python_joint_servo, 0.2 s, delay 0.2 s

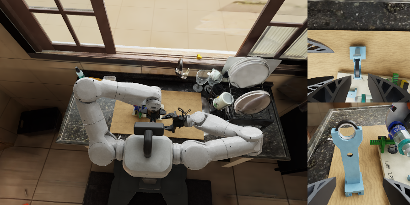R joints 25 -13 -66 -123 58 -14 30, 260 -75 96, 5 91 -41, 99 -9 -7, 57. L joints -43 -72 23 -119 -33 -4 -67, 250 -9 194, 0 0 -100, -1 100 0, 30. Camera -178 -25 1209, 47 2 -88, 6 -100 1
right.servo_j([0.442, -0.226, -1.145, -2.151, 1.015, -0.239, 0.531])
right.gripper.move(0.057)
left.servo_j([-0.755, -1.260, 0.405, -2.079, -0.570, -0.072, -1.162])
left.gripper.move(0.030)

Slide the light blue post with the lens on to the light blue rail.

right.servo_j([0.369, -0.316, -1.132, -2.097, 0.956, -0.338, 0.508])
left.servo_j([-0.755, -1.260, 0.405, -2.079, -0.570, -0.070, -1.161])
